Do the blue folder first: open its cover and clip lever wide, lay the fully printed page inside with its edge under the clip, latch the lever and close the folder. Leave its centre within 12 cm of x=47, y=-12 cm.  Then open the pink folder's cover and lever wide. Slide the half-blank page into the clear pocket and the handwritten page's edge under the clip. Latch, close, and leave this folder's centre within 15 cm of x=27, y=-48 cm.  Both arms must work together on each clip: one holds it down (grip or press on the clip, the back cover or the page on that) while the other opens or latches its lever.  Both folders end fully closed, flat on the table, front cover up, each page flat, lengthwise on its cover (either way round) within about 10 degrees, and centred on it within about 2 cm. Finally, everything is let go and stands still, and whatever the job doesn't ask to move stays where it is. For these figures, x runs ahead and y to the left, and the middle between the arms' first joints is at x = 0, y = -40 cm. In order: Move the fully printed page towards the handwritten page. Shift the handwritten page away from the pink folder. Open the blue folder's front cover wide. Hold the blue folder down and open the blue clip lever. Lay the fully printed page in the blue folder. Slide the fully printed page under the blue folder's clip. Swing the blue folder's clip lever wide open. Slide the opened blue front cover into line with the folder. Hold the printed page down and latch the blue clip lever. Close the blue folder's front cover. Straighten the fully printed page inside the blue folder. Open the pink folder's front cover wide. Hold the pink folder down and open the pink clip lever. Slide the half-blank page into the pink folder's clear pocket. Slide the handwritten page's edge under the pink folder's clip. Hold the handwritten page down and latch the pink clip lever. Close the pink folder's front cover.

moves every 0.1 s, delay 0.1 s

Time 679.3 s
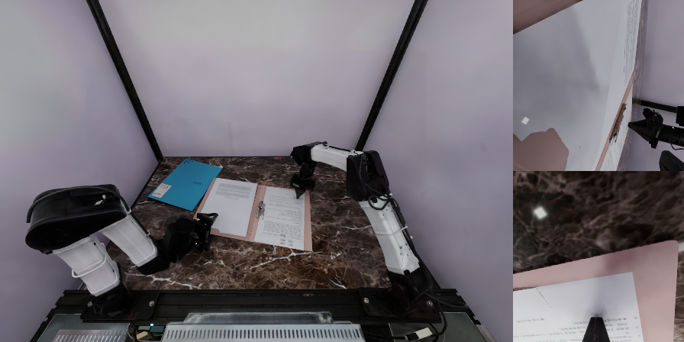C541 R548667398484598490586509450000 L458660361543542580521409537083

R522544497496501491500 L505498498
R522544497496501491500 L504498499
R523544496495501490500 L504498499
R523544496495501490500 L504498499
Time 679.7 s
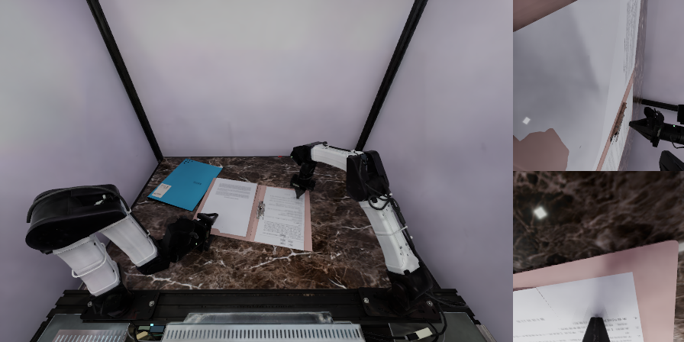C541 R548667398484598490586509450000 L458660361543542580522409536083

R523544496495501490500 L503499499
R523544496495501490500 L503499499
R523544496495501490500 L502498500
R523544496495501490500 L501498500
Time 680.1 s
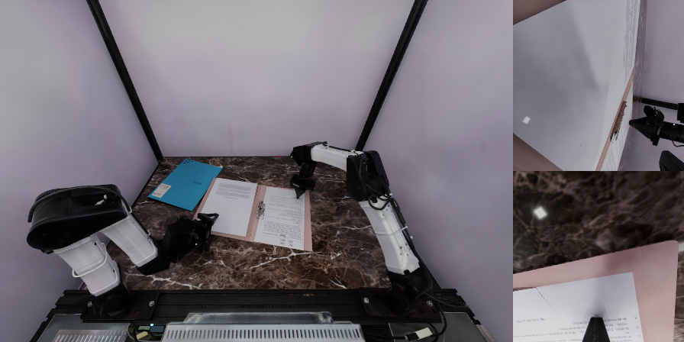C541 R548667398484598490586509450000 L459660361544542580522409535083

R523544496495501490500
R522544497496501491500
R522544497496501491500
R523544496495501490500
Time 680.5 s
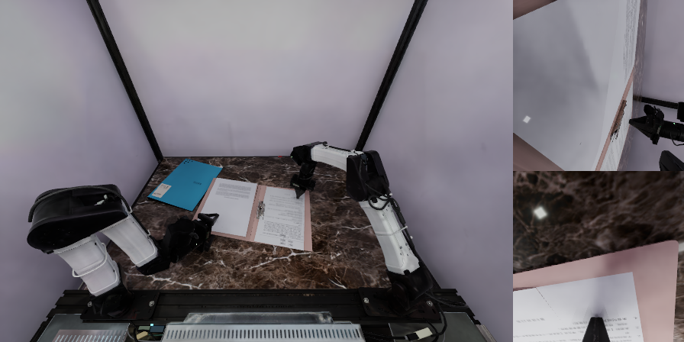C541 R548667398484598490586509450000 L459660361544542579522409535083

R523544496495501490500
R523544496495501490500
R523544496495501490500
R523544496495501490500
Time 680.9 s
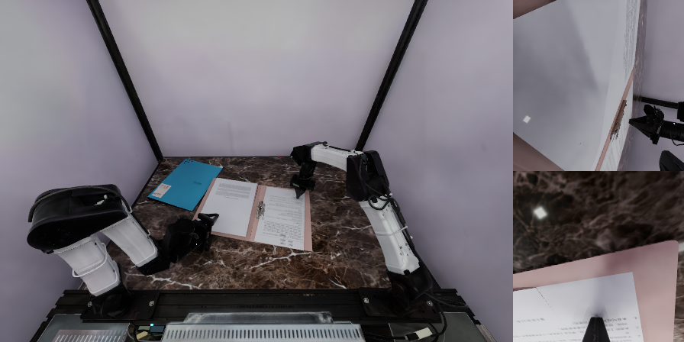C541 R548667398484598490586509450000 L459660361544542579522409535083

R523544496495501490500
R522544497496501491500
R522544497496501491500
R523544496495501490500
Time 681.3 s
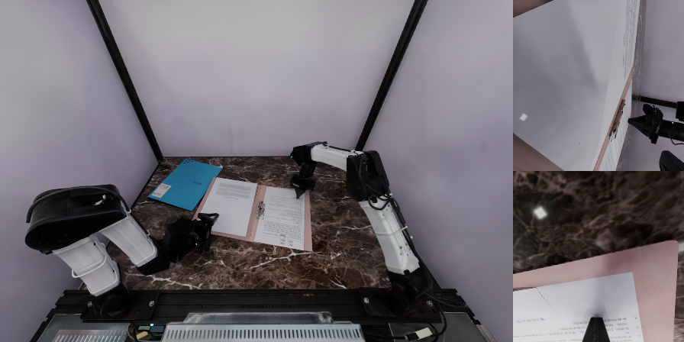C541 R548667398484598490586509450000 L459660361544541579522409535083

R523544496495501490500
R523544496495501490500
R523544496495501490500
R523544496495501490500
R523544496495501490500 L500497499502500508490
R522544496496501490500 L500493497504500516490
R522544497496501491500 L501488496506500523479
R523544496495501490500 L501486498507500528485
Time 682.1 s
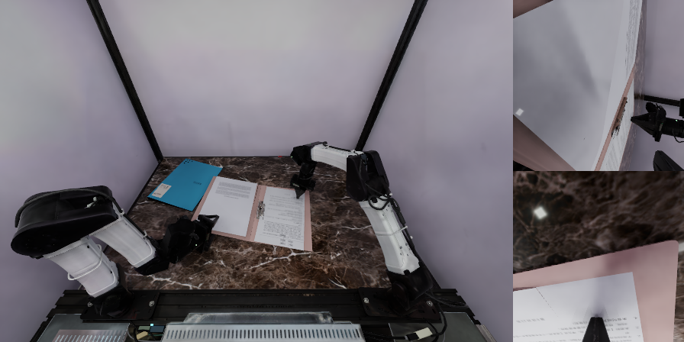C541 R548667398484598490586509450000 L460658359544543579527410534072

R523544496495501490500 L500488499508499531475
R523544496495501490500 L498491499508499534483
R523544496495501490500 L499489499511499534478
R523544496495501490500 L500485499513501532487
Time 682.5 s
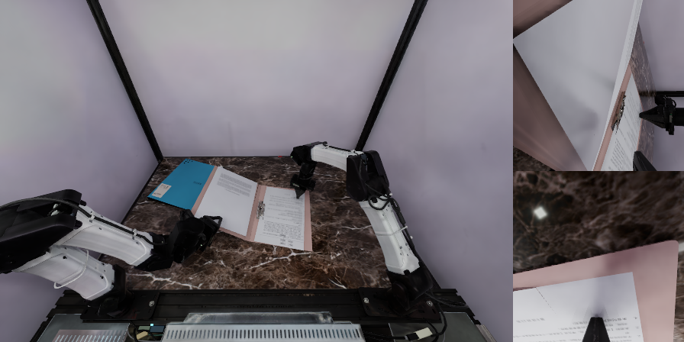C541 R548667398484598490586509450000 L463652357537545581547415526043

R522544496495501490500 L503482499516503530484
R523544496495501490500 L505479500519505527491
R522544497496501491500 L509478500520507526490
R522544497496501491500 L512476501521509524495
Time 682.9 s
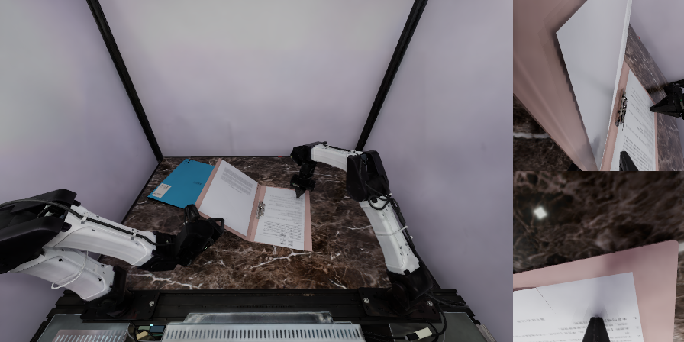C541 R548667398484598490586509450000 L466647355532542585567426512024

R522544497496501490500 L519474502520509524493
R523544496495501490500 L523473503519509524495
R523544496495501490500 L525476503516506524495
R523544496495501490500 L523480503512504523500
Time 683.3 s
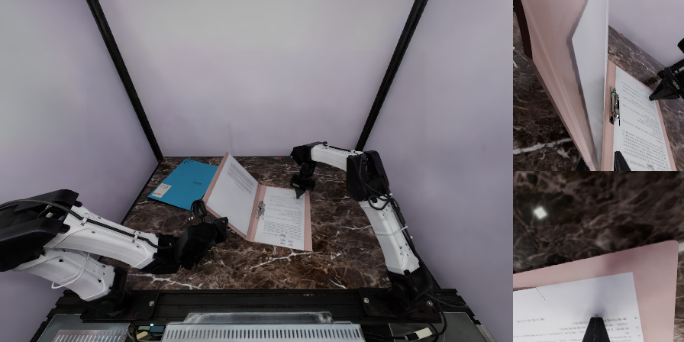C541 R548667398484598490586509450000 L472641354534535587580441492017

R523544496495501490500 L517486502509502522500
R523544496495501490500 L508494503507500519500
R523544496495501490500 L504500502505499518500
R523544496495501490500 L503503502504498517500
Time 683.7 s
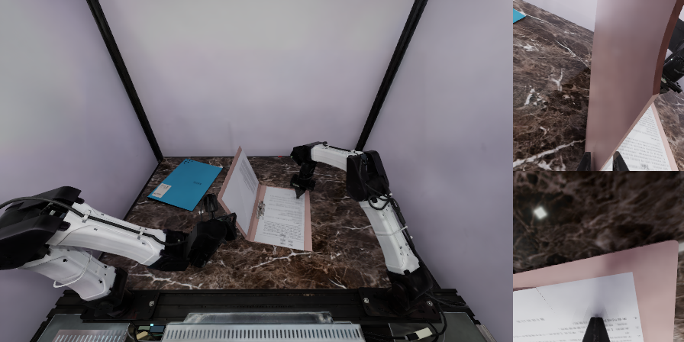C541 R548667398484598490586509450000 L478634354534532588587453484015

R522544497496501491500 L505502501503498517500
R522544497496501491500 L507501501503498516500
R523544496495501490500 L505502501503498516500
R523544496495501490500 L505502501503498516500
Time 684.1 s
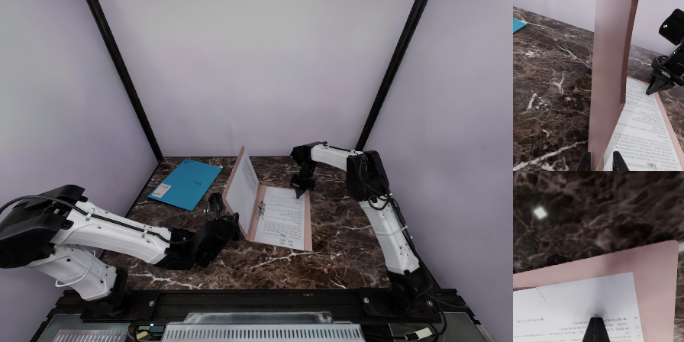C541 R548667398484598490586509450000 L481633354532534589591462482015

R523544496495501490500 L502503502503498514500
R523544496495501490500 L500504502503498511500
R523544496495501490500 L497504503502498509500
R522544496495501490500 L497504503502498508500
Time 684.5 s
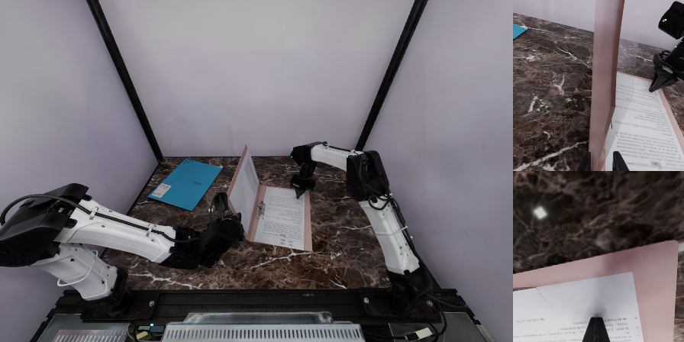C541 R548667398484598490586509450000 L483633353529535589593468482015

R522544496496501490500 L497504503502498507500
R522544497496501491500 L498503503502498506500
R523544497496501491500 L499503502502498505500
R523544496495501490500 L499502501501499503500
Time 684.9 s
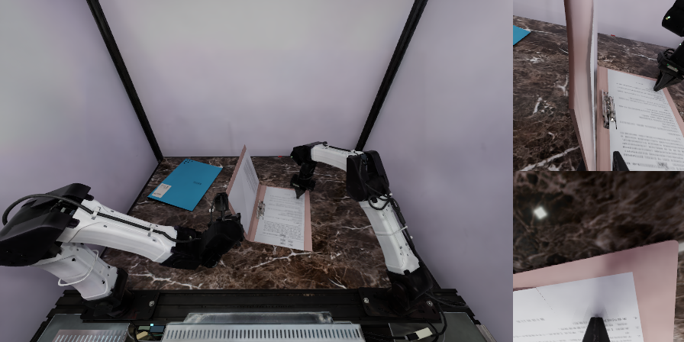C541 R548667398484598490586509450000 L482634354527535590594472482015

R523544496495501490500
R523544496495501490500
R523544496495501490500
R523544496495501490500
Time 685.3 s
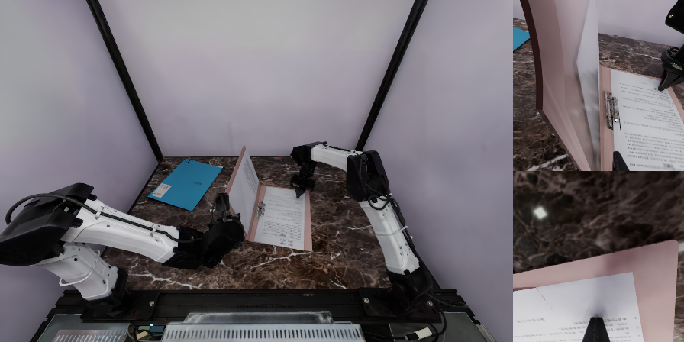C541 R548667398484598490586509450000 L482634354526535590595474483015

R523544496495501490500
R516532497496501493500
R510520498497500496500
R504508498498500498500
R498497499499500501500
R500486500
R502476502
R508468503504499500514
R514465501508497500508
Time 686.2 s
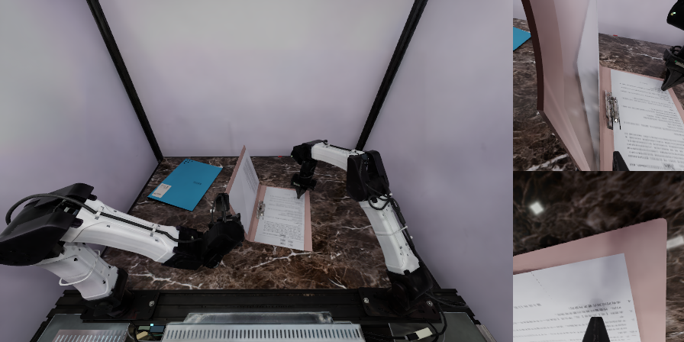C541 R548664396484598487586507450001 L482634354526535590595474483015

R527468494512494500517 L506499499501500505500
R536463492517491501508 L511497498503500510500
R536461499522490503508 L516497498504499514500
R539464507525490503514 L516499498504499518500
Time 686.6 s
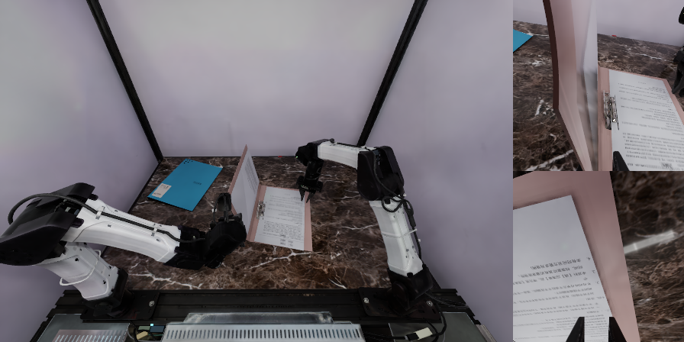C541 R554659386485598484589506454018 L484633353525535590596477482015

R540470510526489501514 L513502499505499521500
R539477508525489499509 L510503500505498522500
R539477506525488497514 L510504499505499522500
R540475506525488497514 L510504499505498523500
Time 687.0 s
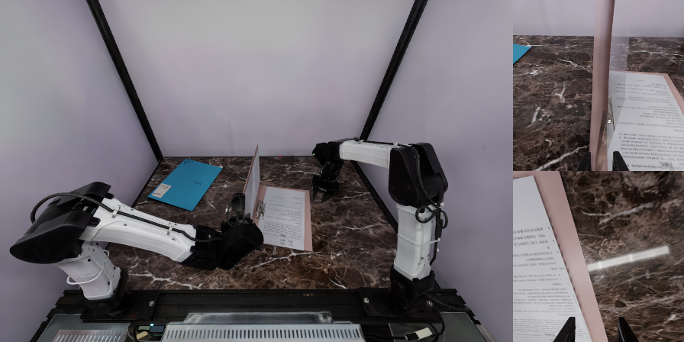C541 R565652380483598495592514463034 L491632352521535591598491481015

R540474507525489496509 L509504499505499522500
R542473506525489495514 L509505499505499523500
R543474505524489493514 L509506499506499523500
R541476504523489492508 L509506499506498523500
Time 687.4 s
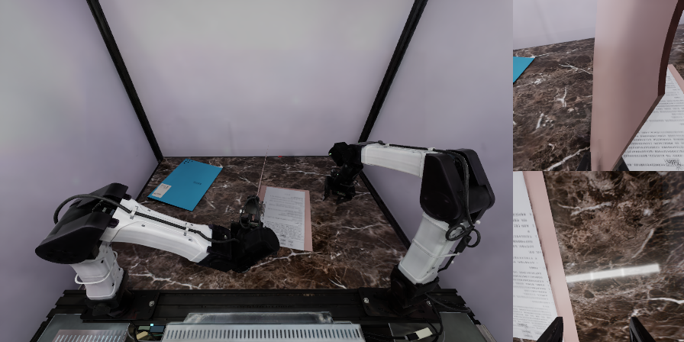C541 R575646375483598507595518474054 L497632351516534593598508480015

R542476503522489491514 L509507499506498523500
R544476501522489490513 L509507500506498523500
R543477500521490489509 L507506500506499523500
R545476499521490488514 L507507500506499523500
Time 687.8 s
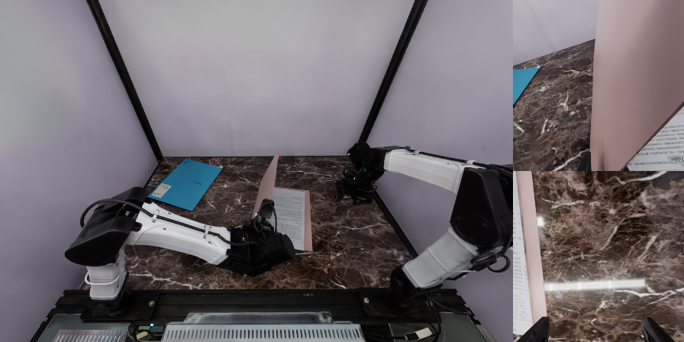C541 R586641369486597518597517485071 L503633350510533594595525481015

R545475499521489487514 L507508500507499524500
R544477499520490487508 L508508500507499523500
R533482505516492489500 L510510499507500525500
R521487511513495491500 L511511499507501527500
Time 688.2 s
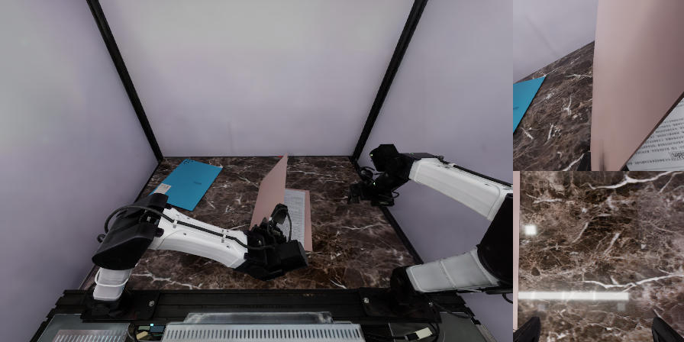C541 R597636364490595529599512494084 L508635350506531595589542481015

R512492515510496493500 L513513499504506528500
R511495516508499494500 L513514499502510528500
R511495516508500495500 L512515500499513526507
R511495516508500495500 L516518500496515524507
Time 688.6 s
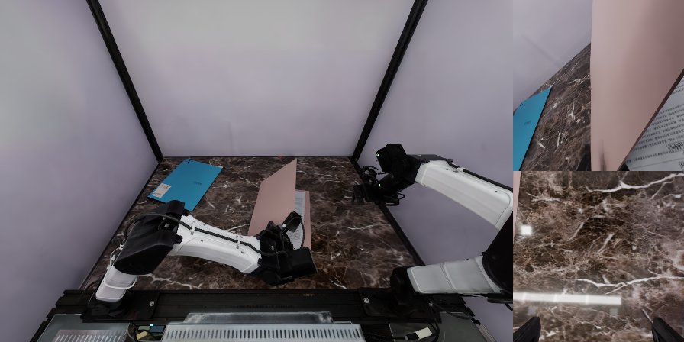C541 R598635363491595531600510499084 L514638349505530595576561477016

R510495515508501496500 L516524500493516524511
R507496512507501497500 L515528500492516524507
R504496509505501498500 L514530502492514526515
R502496506503500499500 L512532504493513527512
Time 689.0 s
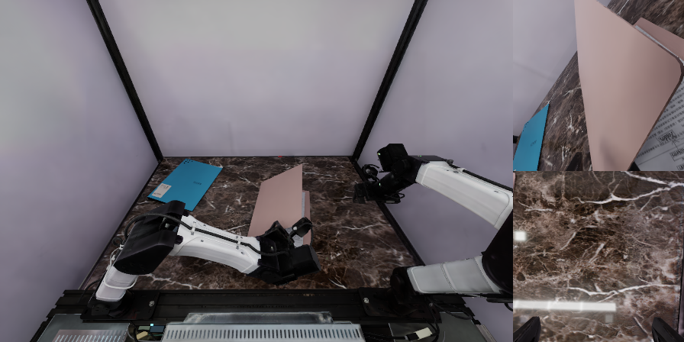C541 R601634366495593536600506499084 L519641348512535593558573464029

R500496503 L513531505495511528521
R500497501 L511526506497509528514
R499497500 L506518507499506521509
R499498500 L503516508500503520515
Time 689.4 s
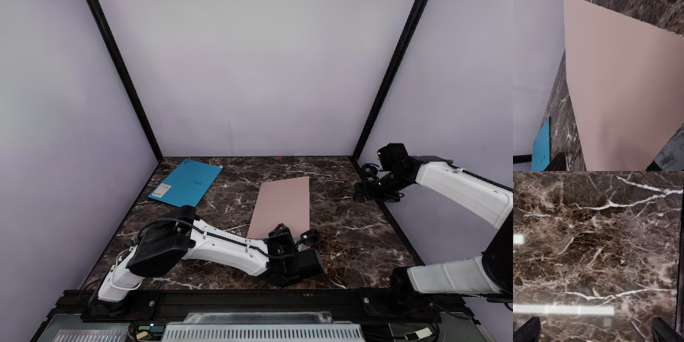C541 R601634367495593537600505499084 L525649347513542590535583456051

R499498500 L501514508501502518515
R499498500 L502514509501501518510
R499498500 L498513508501500515500
R499498500 L496512508502499515514
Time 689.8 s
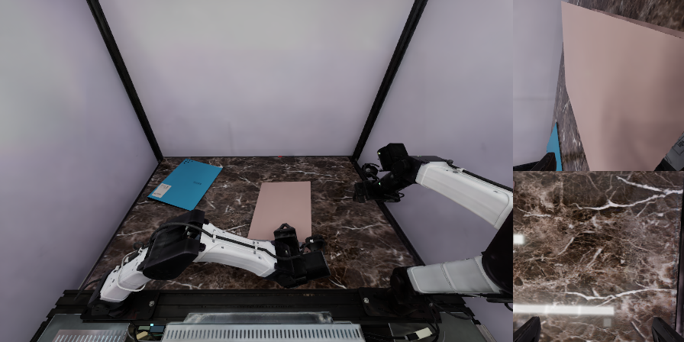C541 R601634367495593537600505499084 L528652347511543590521587456066

R499498500 L496510509503498515514
R499498500 L497510509503498516509
R499498500 L496509509504498515500
L493507508503498512500
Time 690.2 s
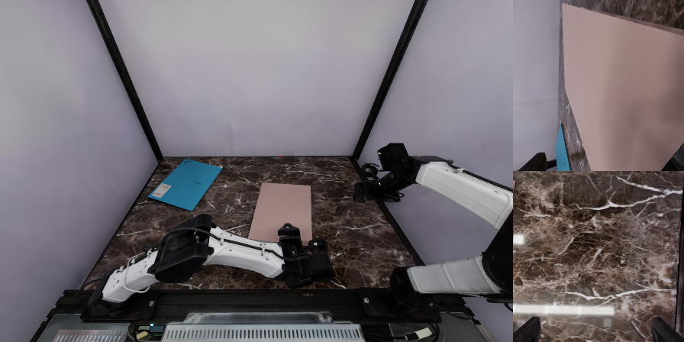C541 R601634367495593538600505499084 L529655347507544590512589455079

L491503508503498509500
L491500509503497506500
L492499509504497504500
L493499509504497503500
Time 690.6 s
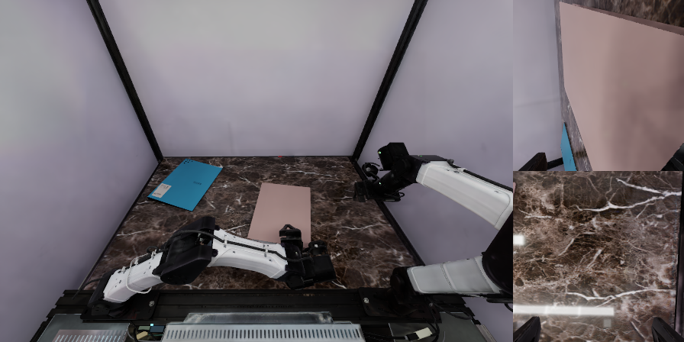C541 R601633367495592538600505499084 L529656347505544589506589455079

L493500508504497503500
L494501507503498503500
L495501506502498502500
L497500506
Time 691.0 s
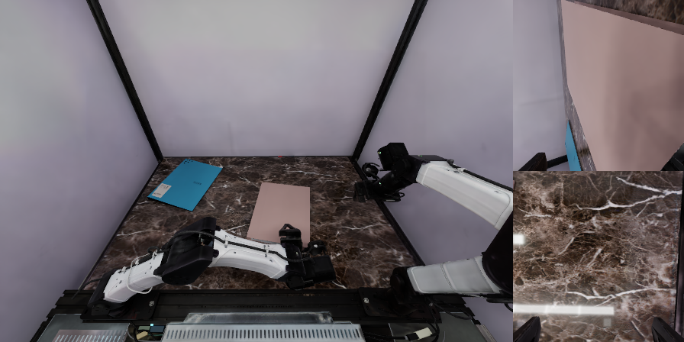C541 R601634367495593537600505499084 L528656348503542591504591458079

L498499505
L499500503
L501500500
L501500498
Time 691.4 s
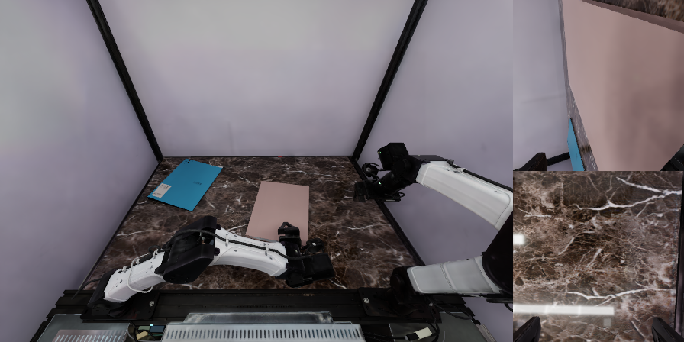C541 R601634367495593537600505499084 L527656350501541591504591459079

L502500498
L502500498
L501500498
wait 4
L500501496
L499501493
L499502491
L498502488
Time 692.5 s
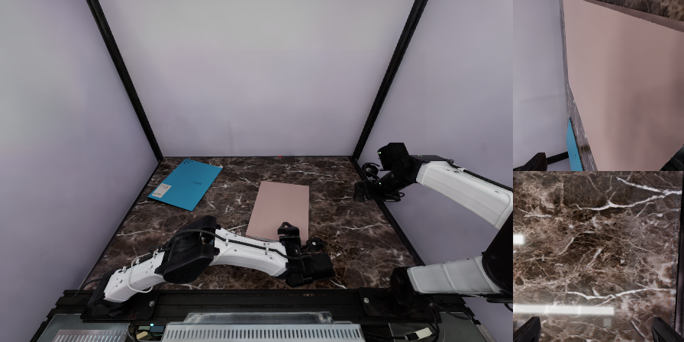C541 R601634367495593537600505499084 L527656350501541591506591459079

L498502485
L499501482
L499501481
L499500481
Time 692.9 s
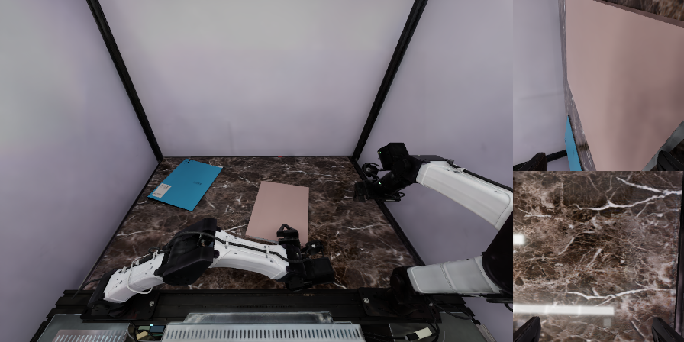C541 R601634367495593537600505499084 L526656347501541591506591459079

L497497480
L495494478
L495484481
L495475483
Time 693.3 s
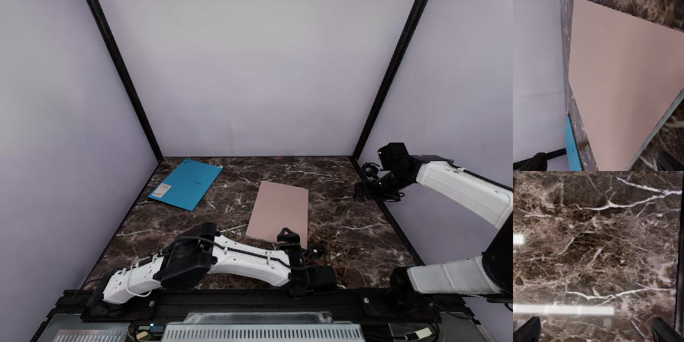C541 R601634367495593537600505499084 L526654342501541591507591459079

L495466488
L495460491
L495467494
L495475494
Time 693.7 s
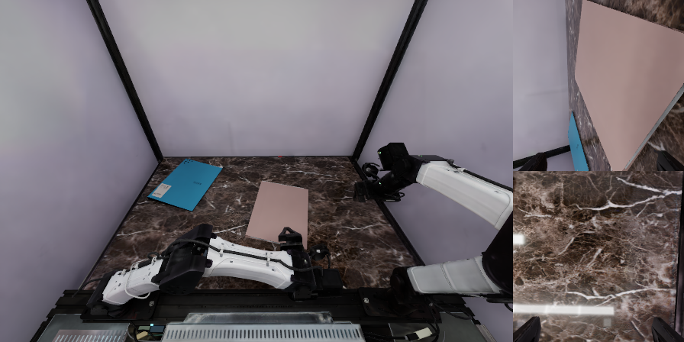C541 R601634367495593537600505499084 L526648340501541591507591459079

L495484494
L497486494
L499486494
L499486494
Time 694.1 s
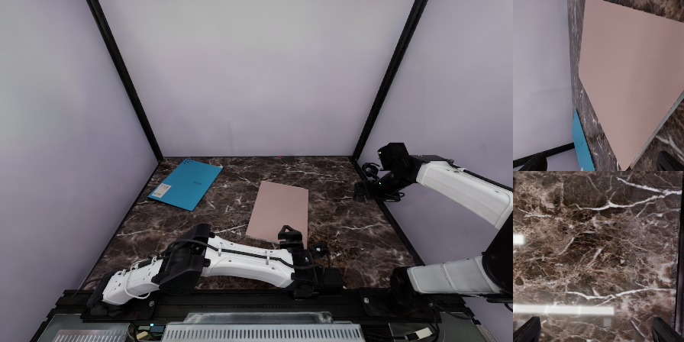C541 R601634367495593537600505499084 L525646340500541591505591459079

L500486495
L500486497
L500489499
L500495501
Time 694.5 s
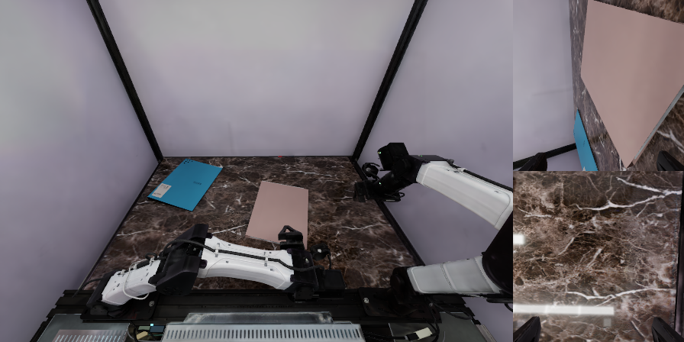C541 R601634367495593537600505499084 L525643338501541591505591459079

hold
L500504501
L500504501
L500504501
L500504501
L500504501
L500504501
L500504501
L500504501
L500504501
L499504501
L499504501
L499504501
L499504500
L499503500
L499503500
L499503500
L500503500
L500503500
L500503500
L500502500
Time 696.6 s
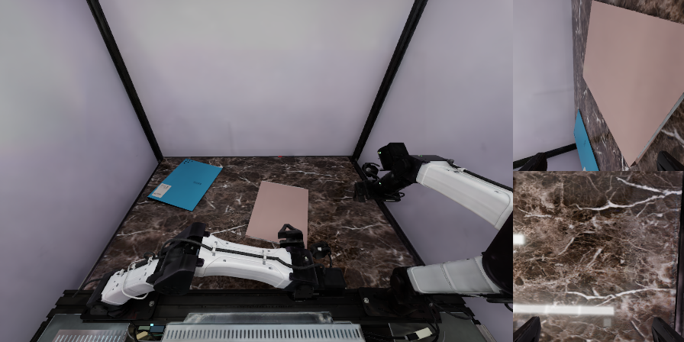C541 R601634367495593537600505499084 L525642338501541591506591459079

hold
hold
hold
hold
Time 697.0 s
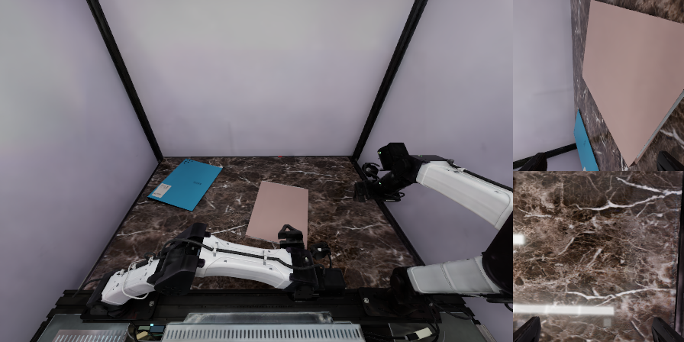C541 R601634367495593537600505499084 L525642338501541591505591459079

done
